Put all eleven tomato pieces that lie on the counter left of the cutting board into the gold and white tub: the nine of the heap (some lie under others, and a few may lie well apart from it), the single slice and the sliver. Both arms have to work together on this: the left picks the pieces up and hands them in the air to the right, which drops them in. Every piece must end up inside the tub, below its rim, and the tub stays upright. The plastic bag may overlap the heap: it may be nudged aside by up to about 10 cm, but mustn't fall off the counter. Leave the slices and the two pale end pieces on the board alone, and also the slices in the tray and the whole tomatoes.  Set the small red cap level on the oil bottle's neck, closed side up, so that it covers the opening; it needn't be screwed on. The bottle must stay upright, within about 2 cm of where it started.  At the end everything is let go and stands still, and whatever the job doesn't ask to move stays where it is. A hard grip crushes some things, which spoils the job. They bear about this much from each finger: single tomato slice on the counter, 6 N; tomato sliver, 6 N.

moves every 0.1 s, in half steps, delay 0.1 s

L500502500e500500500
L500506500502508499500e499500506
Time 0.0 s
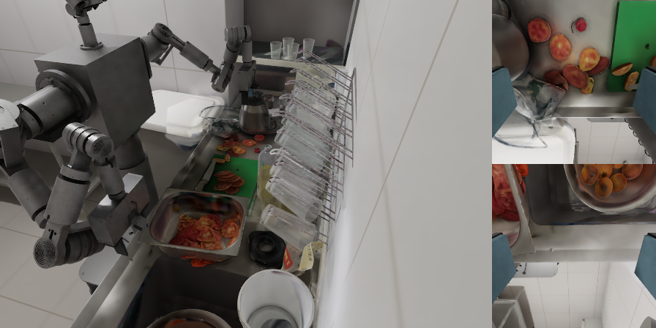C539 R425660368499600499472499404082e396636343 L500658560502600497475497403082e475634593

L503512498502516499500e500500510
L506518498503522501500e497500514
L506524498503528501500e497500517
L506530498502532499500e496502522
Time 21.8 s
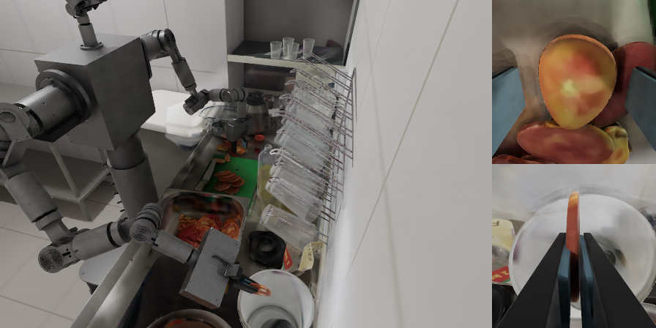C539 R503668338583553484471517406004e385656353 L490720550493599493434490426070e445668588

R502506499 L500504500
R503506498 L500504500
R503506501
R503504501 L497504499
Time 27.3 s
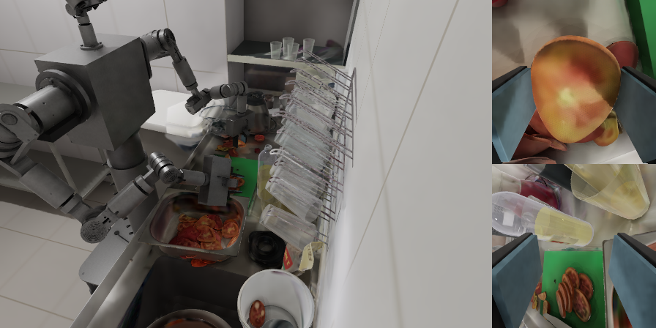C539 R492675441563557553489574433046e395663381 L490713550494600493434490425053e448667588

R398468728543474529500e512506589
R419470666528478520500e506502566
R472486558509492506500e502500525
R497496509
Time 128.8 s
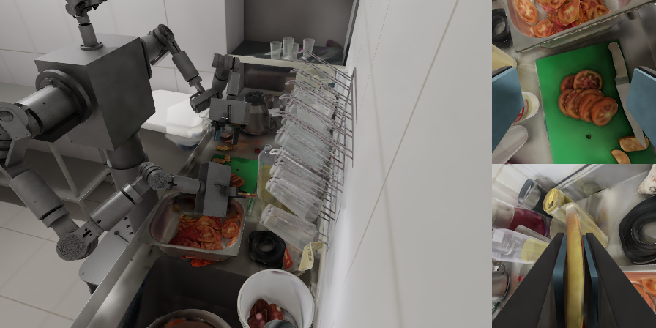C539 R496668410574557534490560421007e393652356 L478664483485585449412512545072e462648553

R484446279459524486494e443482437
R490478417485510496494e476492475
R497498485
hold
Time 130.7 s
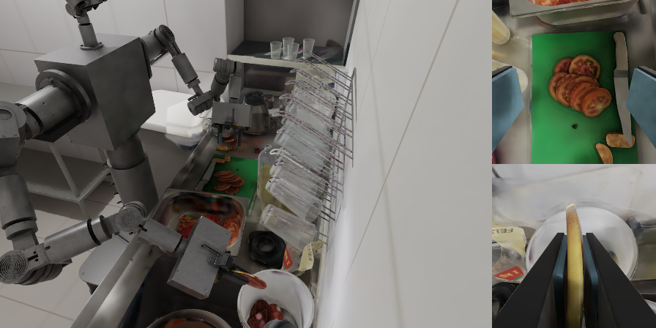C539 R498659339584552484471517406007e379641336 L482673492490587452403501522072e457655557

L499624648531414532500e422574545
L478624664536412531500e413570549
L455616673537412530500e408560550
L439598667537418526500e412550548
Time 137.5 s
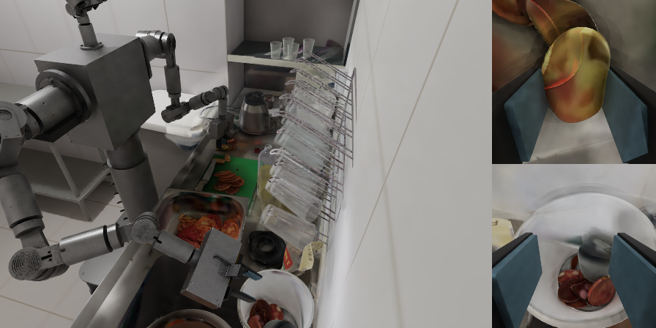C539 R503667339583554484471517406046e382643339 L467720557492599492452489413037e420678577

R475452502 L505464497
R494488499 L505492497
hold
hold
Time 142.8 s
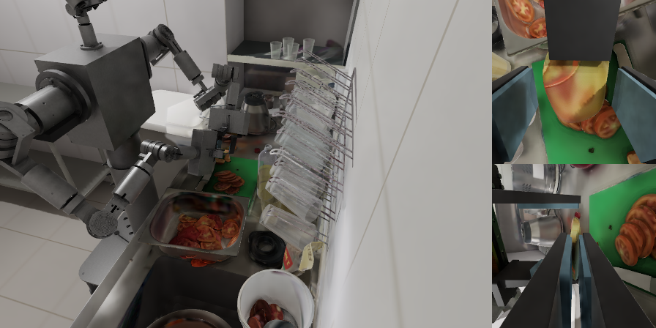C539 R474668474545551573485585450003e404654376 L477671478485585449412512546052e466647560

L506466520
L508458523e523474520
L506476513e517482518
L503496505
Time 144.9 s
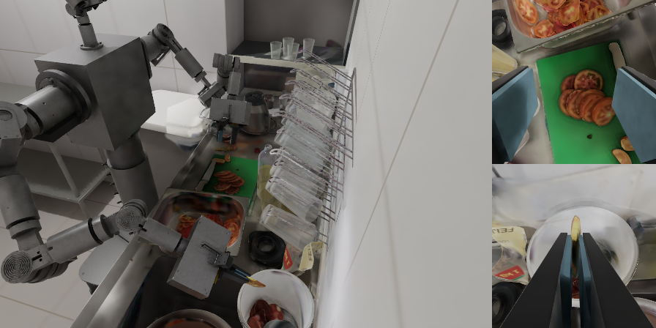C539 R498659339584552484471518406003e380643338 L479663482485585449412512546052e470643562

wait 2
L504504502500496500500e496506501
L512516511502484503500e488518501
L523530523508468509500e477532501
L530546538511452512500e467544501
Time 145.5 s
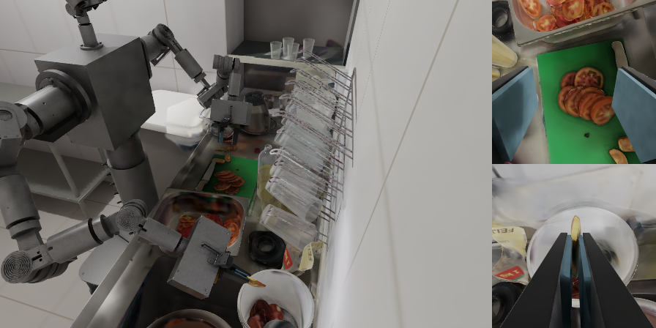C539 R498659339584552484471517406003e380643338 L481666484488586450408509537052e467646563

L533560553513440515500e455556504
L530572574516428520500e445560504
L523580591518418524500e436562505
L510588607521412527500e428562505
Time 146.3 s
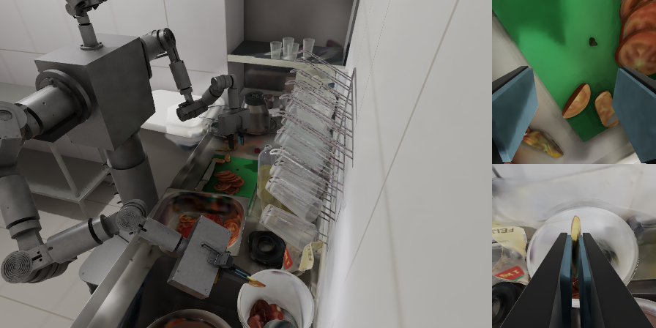C539 R498659339584552484471517406003e380643338 L486699527505598479438486423052e441669565

L434558617526424521500e431532508
L434544595522438519500e443522505
L448528569518454512500e457514505
L468516538510474508500e475508502
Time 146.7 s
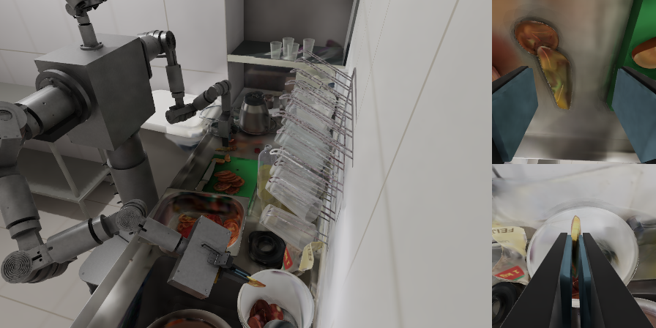C539 R498659339584552484471517406003e380643338 L474710549498600496485496401052e428675566

L489506512502492503500e490502500
hold
hold
hold
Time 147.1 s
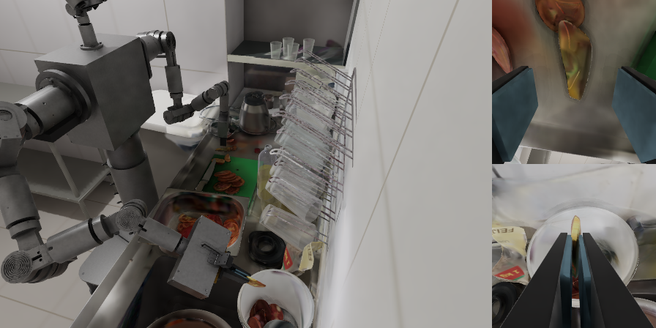C539 R498659339584552484471517406003e380644338 L470712554494600500497500400052e425676566

hold
R504510499 L499508498502500499490
R511522498 L499514498502500499490
R513526498 L497516499
R509518499 L498512501
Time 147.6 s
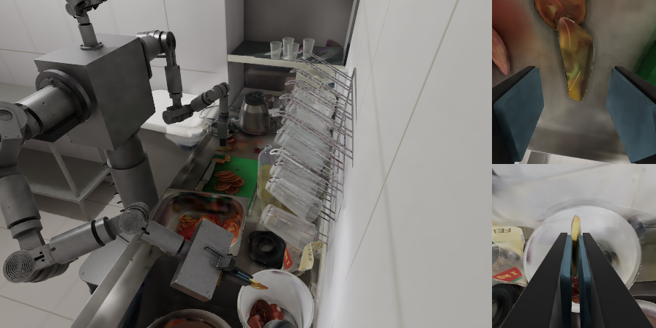C539 R500661339584552484471518406003e380644339 L470714554494600501497501400043e424676567

R507516500 L497512499e497504521
R509518499 L499512498e498504523
R511518498 L498512501500502500500
R509516499 L499512498
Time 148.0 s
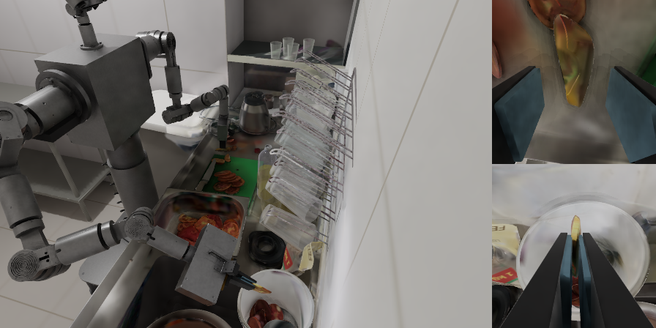C539 R502664338584552484471518406003e381645340 L470716553494600501497501400043e423677569

R507512500 L498510501
R507512500 L498508501
R506512498 L499508498
R504512499 L499508498
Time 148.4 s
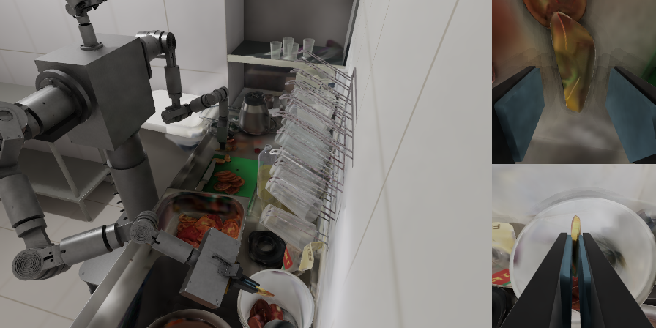C539 R504667338584552484471518406003e382646341 L469718553494600501497501400043e422678570

R506510501 L500506500499502498500e500502517
R504510499 L500506500e501502519
R504508499 L498506501
R504506499 L497506499
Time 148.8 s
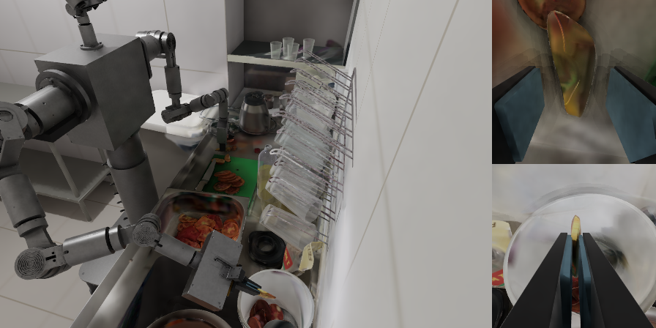C539 R505670338584552484471518406003e383647342 L469720553495600500496500400043e422678572

R504506499 L500504500
R504506499 L500504500
R502504499
L500504500
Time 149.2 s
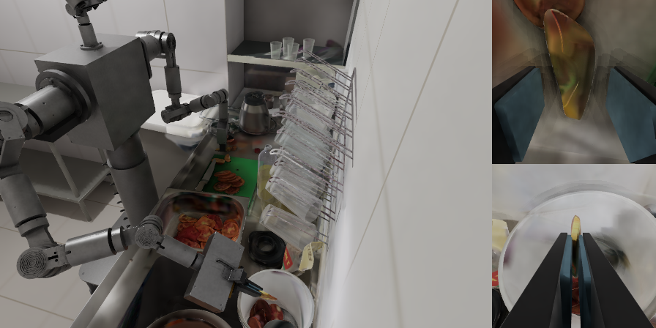C539 R506671338584552484471518406003e383647343 L469721553495600500496500400043e421678573

L500504500
L500504500
L500506500e503500512
L498506501e503500515
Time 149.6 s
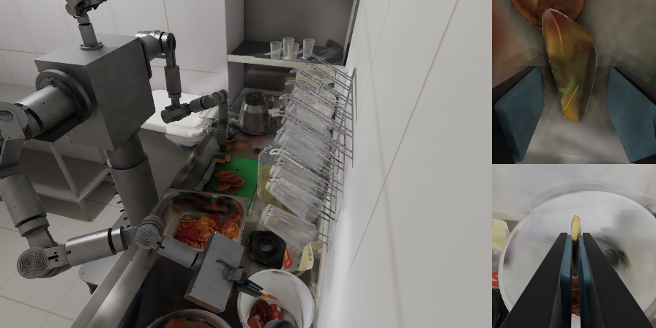C539 R506671338584552484471518406003e383647343 L469721553495600500496500400043e421678573

L498504501
L500504500
L500504500
L500504500
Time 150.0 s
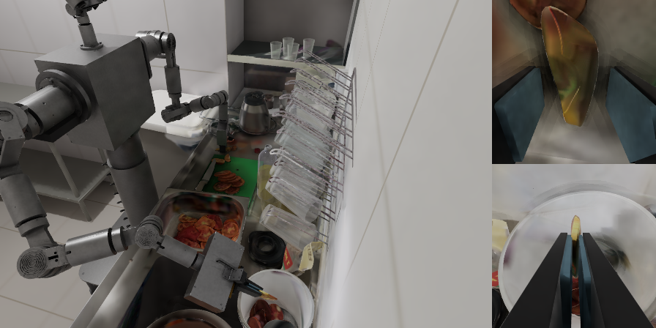C539 R506671338584552484471518406003e383647343 L469723553495600500496500400043e421678575

L499506498
L499506498
L500504500
hold
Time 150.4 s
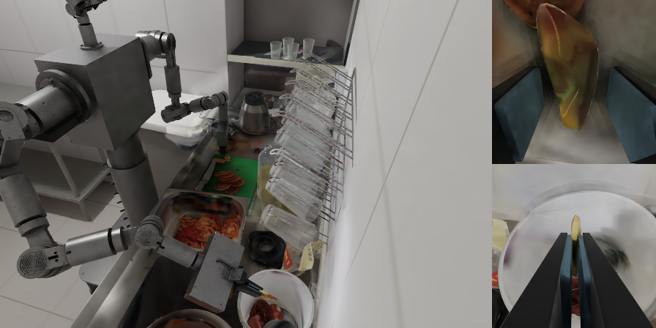C539 R506671338584552484471518406003e383647343 L469724553495600500496500400043e421678575

hold
hold
hold
hold
L500502500
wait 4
R500500500501500502540 L500500500500500500476
R500500500501500502540 L500498500500500500476
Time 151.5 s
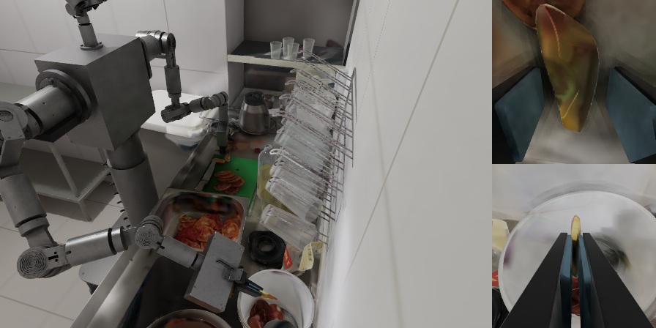C539 R506672338584552484471518406010e383647343 L469724553495600500495500400036e421678575

R500500500500500500530 L498496501500500500490
R500500500500500500511 L500498500500500500491
R495490503 L500488500500500500491
R489480502 L500478500500500500491
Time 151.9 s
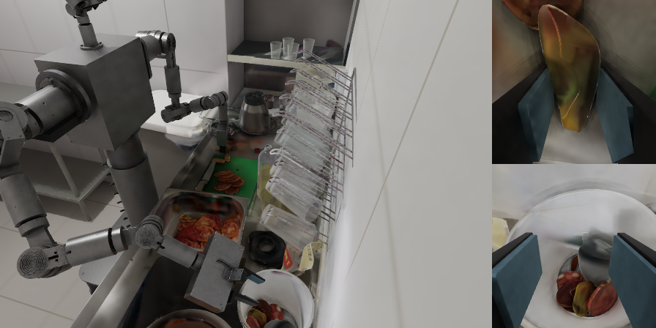C539 R505672338583553484471517406046e383647342 L469723553495600500495500400029e421678575

R482466502 L497464488
R476456504 L495454475
R475452505 L494456466
R473450506 L491460462
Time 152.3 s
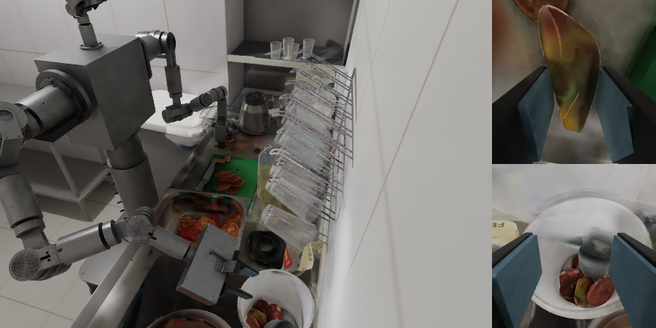C539 R501664339583553484471517406046e381645340 L468715550495600501496500400029e423677571

R485470503 L496478476
R497492499 L502494492
hold
Le504500509
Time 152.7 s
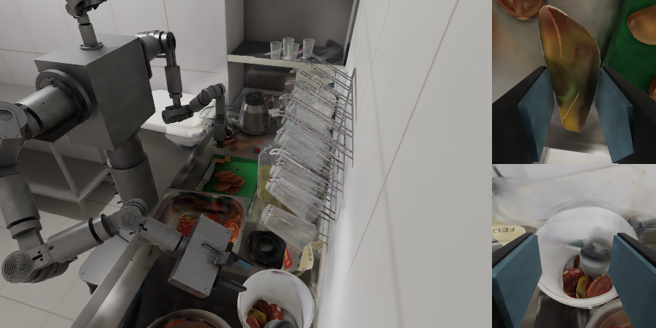C539 R498659340584553484472517406046e380643338 L467711545495600500495500400029e425676566

Le504500509
hold
hold
hold
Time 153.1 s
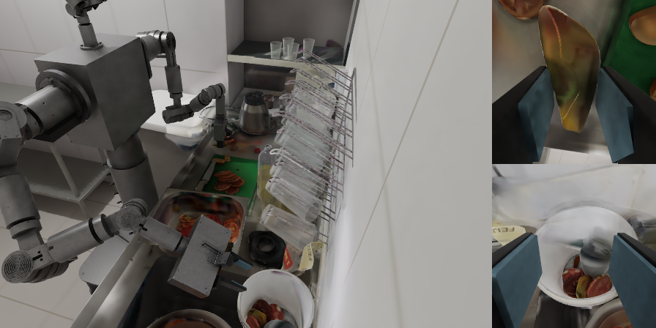C539 R498659340584553484471517406046e380644338 L467711546495600500495500400029e425676567

R509512538508496502500e508504509
R522540640529484504500e531518532
R523564762554472509500e553536563
R499564856573464518500e567544592
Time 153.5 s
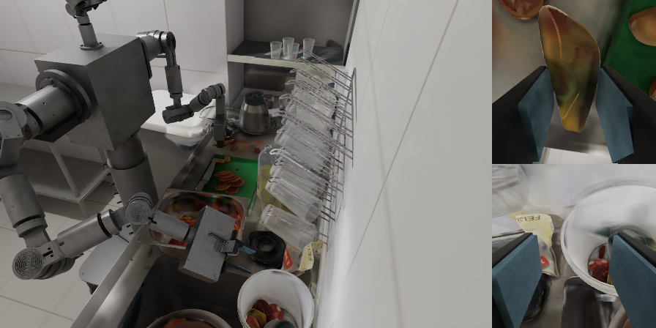C539 R501664361583556500478532408046e384646343 L467711546495600500496500400029e425676567

R491532719544478511500e541524557
R464516732544476516500e538522566
R413510851568464533500e556530607
R435498722541474521500e534518571
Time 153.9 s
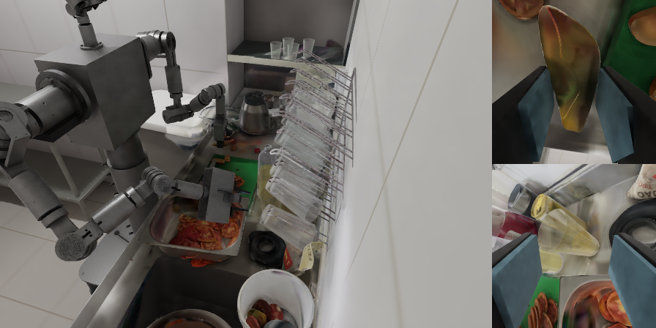C539 R495672424569558543488568428046e395652359 L467711545495600500496500400029e425676567

R426486680532478519500e524512564
R395476720540474531500e529514582
R415476656526478521500e520508561
R468488556510492508500e506504523
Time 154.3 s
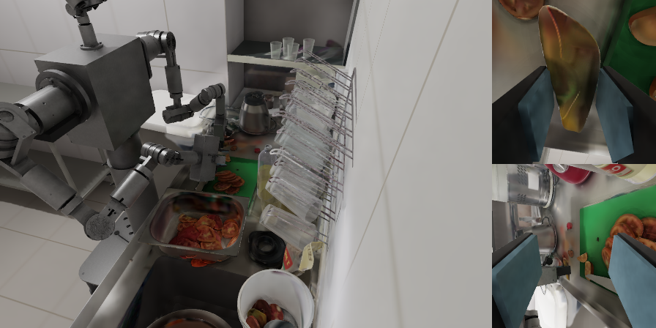C539 R476669470548552571486584447046e402656375 L467711545495600500496500400029e426676567

R494498509
hold
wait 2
L506498494499504498490e504498499
L521492471494518494490e517494500
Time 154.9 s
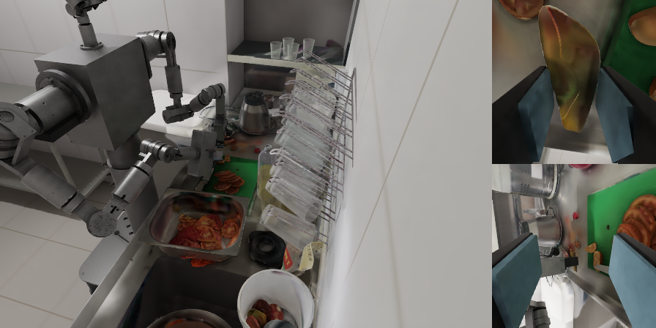C539 R474668474545551573485585449046e402656377 L467711545495600500495500400029e426676567

L541480446488538489490e535488498
L554468423483554485490e551482497
L559458402479564480490e564474498
L556448387478574478490e572466500
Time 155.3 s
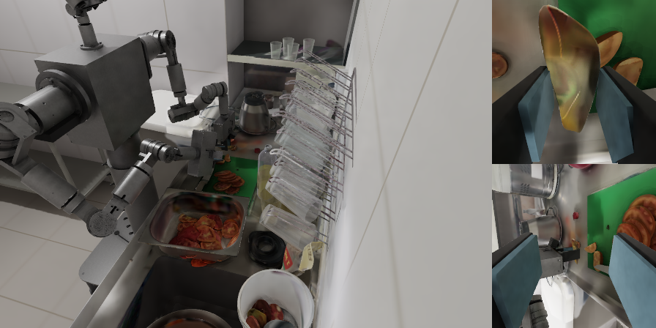C539 R474668474545552573485585449046e402656377 L474707534501600491469492405029e433674567

L545440380480582477490e581456498
L533432381479586476490e582448500
L518430387482586476490e582442500
L502432400484584477490e579434502
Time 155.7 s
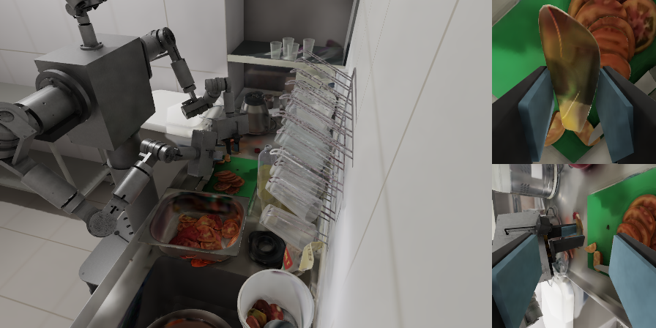C539 R474668474545552573485585449046e402656377 L484692504506595469413489452029e452663567

L492436414485580478490e573430504
L485444428487572480490e565428504
L481450443489564483490e557430505
L481456457491554487490e548432504
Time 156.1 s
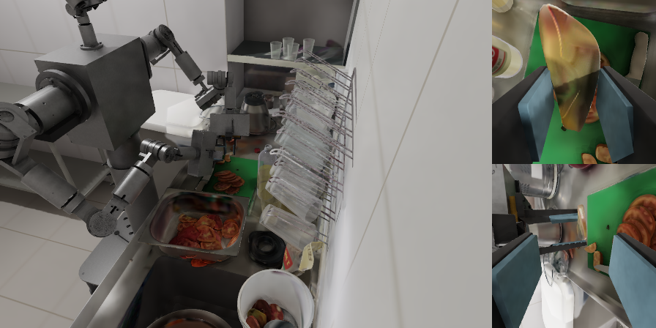C539 R474668474545552573485585449046e402656377 L481679485497590456401502512029e467648567

L484462470492544488490e539438505
L487470480494536492490e531448506
L491480487497524495490e521462503
L497488492498512497490e511480502
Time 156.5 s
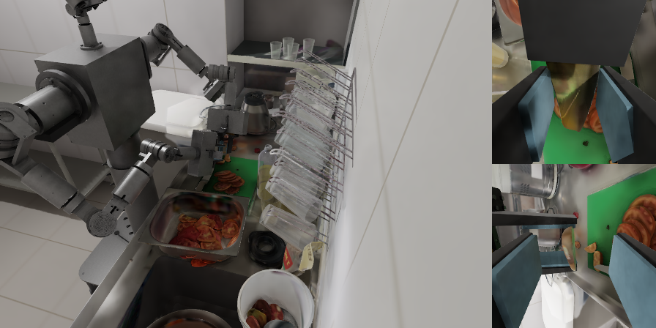C539 R474668474545552573485585449046e402656377 L477672478488588453410510542029e475636568

L499496498e504494502
hold
hold
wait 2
R500500500500500500460
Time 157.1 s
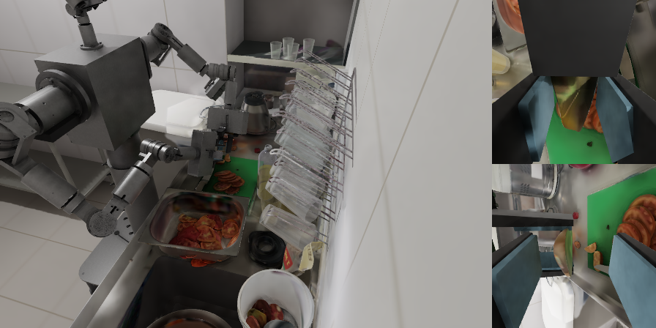C539 R474668474545552573485585449046e402656377 L477671478487588453412512545029e476634568

R501500502500500500460
R500500500500500500470
R500500500500500500489
hold
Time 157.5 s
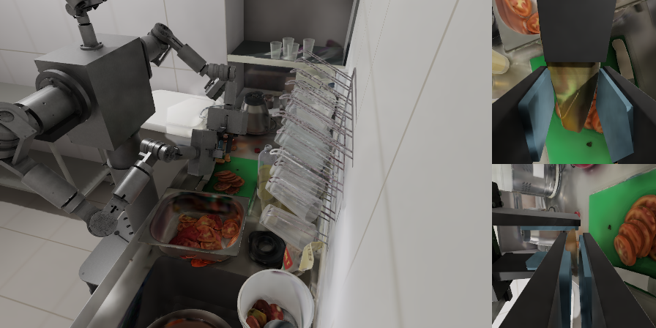C539 R474667474545551573487585449004e402656378 L476671478487588454412511546029e476634568

hold
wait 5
L500500500500500500535
L500500500500500500535
L502488506500500500520e489516491
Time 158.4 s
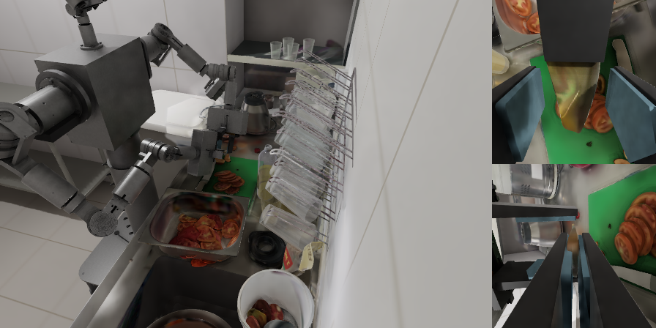C539 R474668474545551573484585450003e403656378 L476671478487588454412511546052e476634568

L503476512e491516490
L505464514
L507458522
L505474511
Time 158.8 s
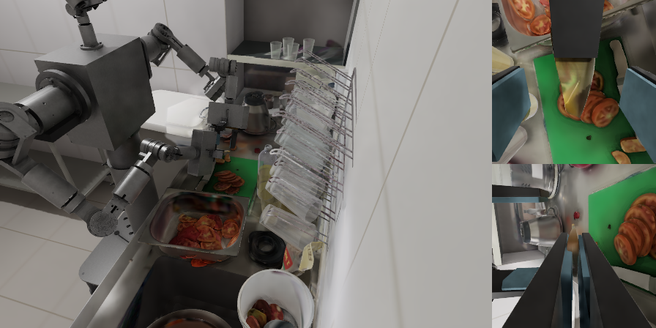C539 R474668474545551573485585450003e403656378 L477665481487587453412512546062e475635567

L501494502
hold
hold
R516504474497504495498e495500489
R557514401482512483498e487498463
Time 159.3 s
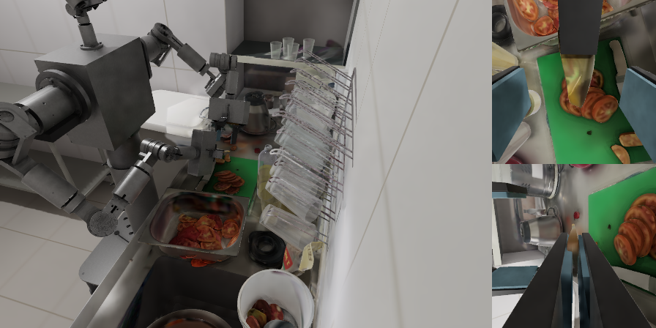C539 R475668473546551573485585449003e402656376 L478662482488587452412512545062e476633568

R598522309465524473498e474494433
R615518227450534466498e463486409
R604504164436538466498e451478398
R550496299462522482498e471486442
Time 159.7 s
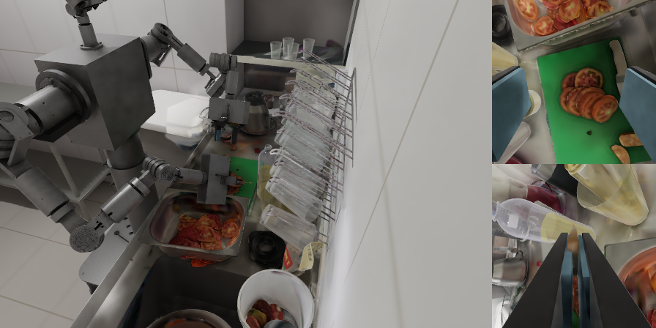C539 R495672426569557544490568427003e396654362 L478662482488587452412512545062e476633568

R528482291461522485498e464482443
R523460183436532480498e444470417
R506470298462522490498e464480450
R488466332467518494498e468482459
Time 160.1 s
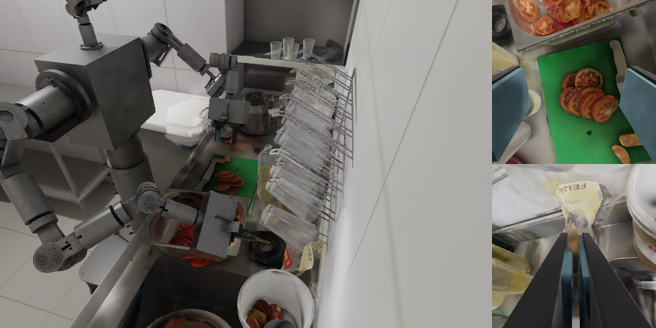C539 R502667372582556507481539410003e387649347 L478662482488587452412512545062e476633568

R477450291455522494498e459476453
R476462347469516497498e469482465
R490484446490506500498e487494487
R497498492
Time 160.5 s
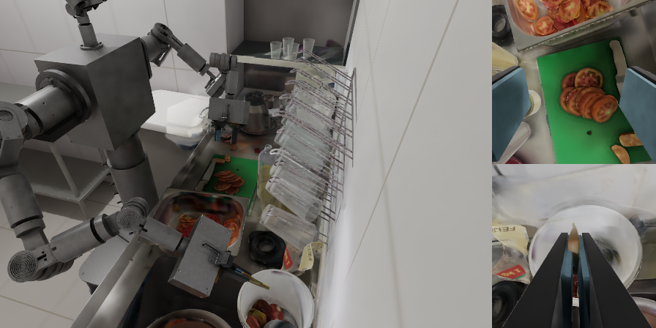C539 R498659340583553484472517406003e381646340 L478662482488587452412512545062e476633568

hold
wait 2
L505506504500496500500e497508502
L516518513502484503500e489522505
L528534524506468508500e480542509
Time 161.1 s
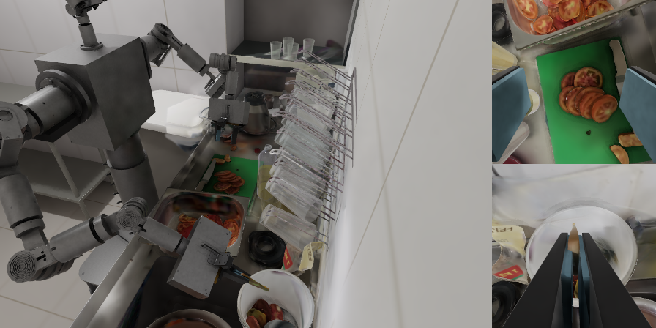C539 R498659339583553484471517406003e381646340 L479663482488587453410511543062e475635568

L540550541506452513500e467558512
L543566560508440516500e456572517
L543582582513430520500e445578518
L538594602517420522500e434580520
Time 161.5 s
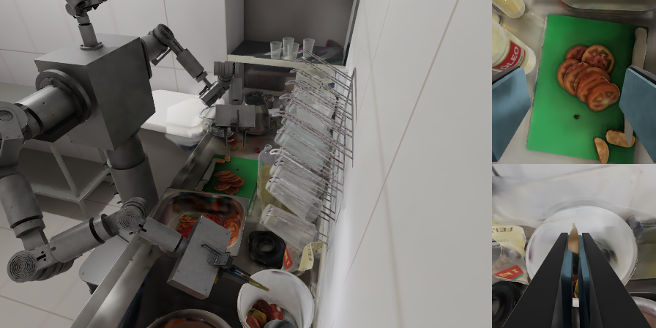C539 R498659339583553484471517406003e381646340 L488676494498590456400500503062e467648571

L524602621520414523500e426580523
L506606638523410523500e419574526
L485604650526412524500e416566525
L467594651527418523500e417556524
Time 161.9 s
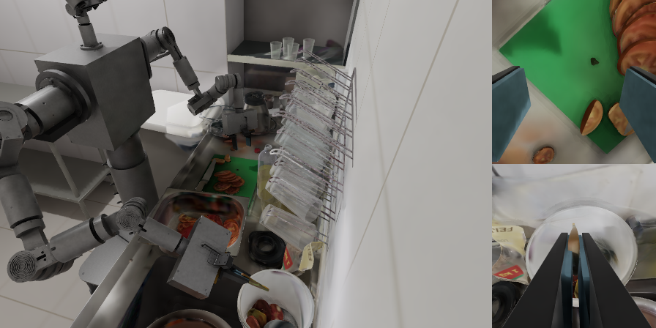C539 R498659339583553484471517406003e381646340 L493698523507597475422490439062e452664577

L455578641527424518500e424544523
L451560620523438513500e434534520
L457542590518454512500e450522515
L473524552512474507500e471512507
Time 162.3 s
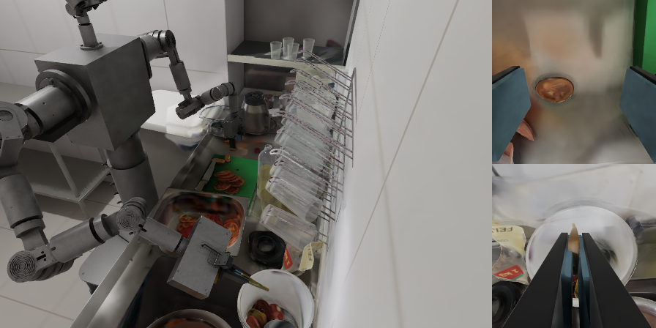C539 R498659339583553484471517406003e381646340 L484713552502600496465497406062e437673581

L488508518504492502500e488504503
L497502502
hold
hold
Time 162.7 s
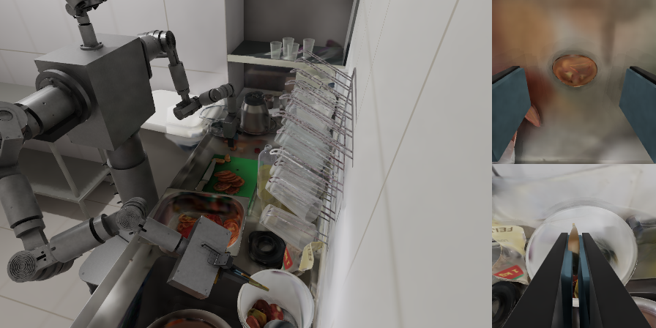C539 R498659339583553484471517406003e381646340 L482715557501600500473500404062e434674582

hold
R506510498 L498508501500502500491
R511520498 L500514500500502500491
R511522498 L498514501500502500500
R511520498 L498512501500504500500
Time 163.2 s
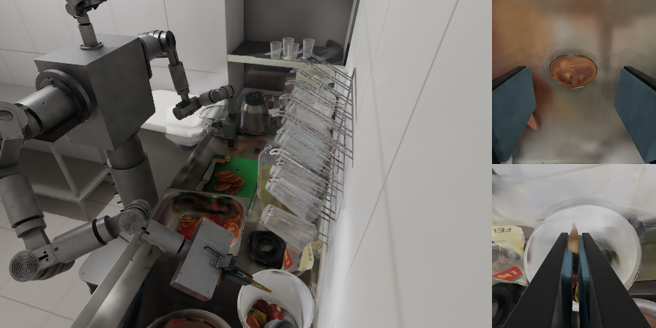C539 R500661339584553484471518406003e381646341 L482717556500600500472500404055e433674582

R509516499 L498512501
R508516497 L500510500502502499500
R508514497 L500510500
R506512498 L498510501500502500500
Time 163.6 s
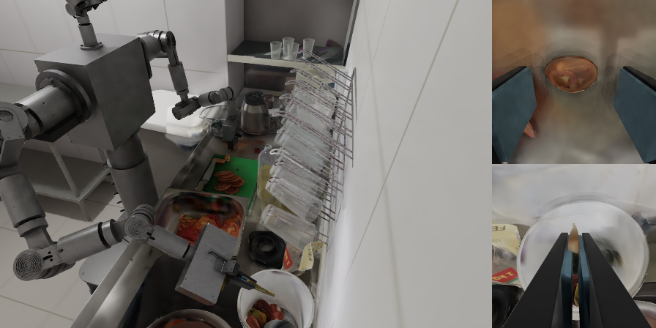C539 R502664338583553484471518406003e382647342 L481719556500600500470500405054e432675583

R504512499 L498508501
R504510499 L498506501e492504491
R504508499 L500506500500502500500e492504488
R504508499 L499506498
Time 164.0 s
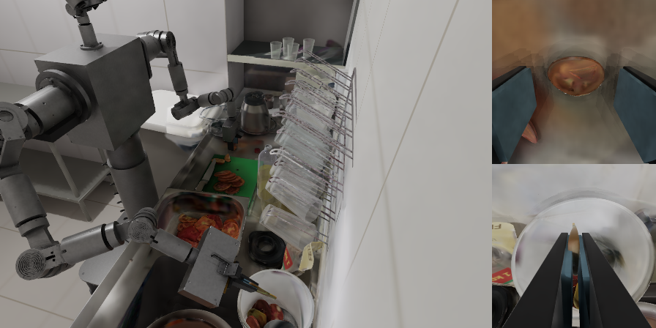C539 R503667338583553484471518406003e382648343 L481721557501600500469501405054e431675583

R504508499 L500504500
R504508499 L500504500
R504506499 L500506500
R502506499 L501504502
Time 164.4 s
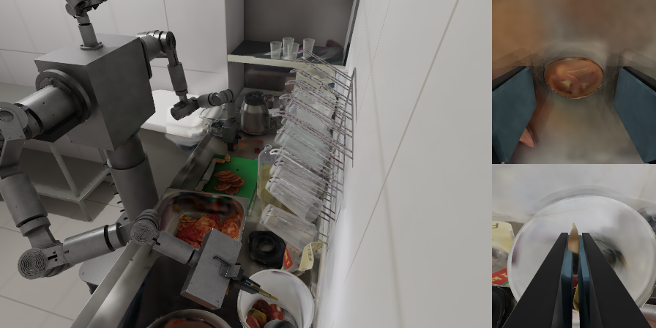C539 R504668338583553484471518406003e383648343 L481722557500600500468500405054e430676583

R502506499 L501504502
R503506501
R503504501 L498502501
R502504499 L500504500
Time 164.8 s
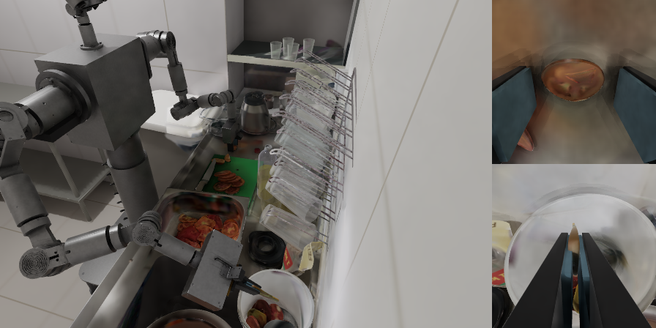C539 R505669338583553484471518406003e383648344 L481723556500600500468500405054e430676583

R502504499
R502504499 L500502500
R503504501 L500504500e493502490
R503504501 Le494502487
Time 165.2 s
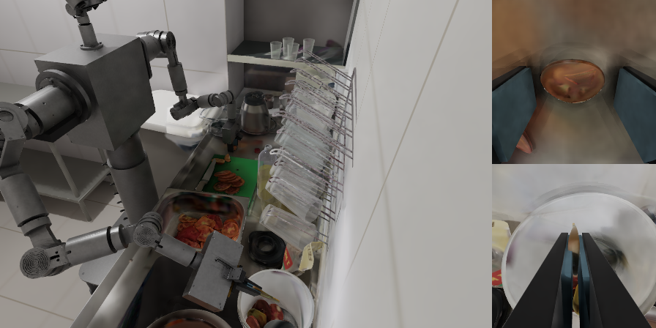C539 R505670338583553484471518406003e383649344 L481723557500600500468500405054e430676583

R502504499499500498498 L499502498
R502504499 L500502500
R502506499 L500504500
R503504501
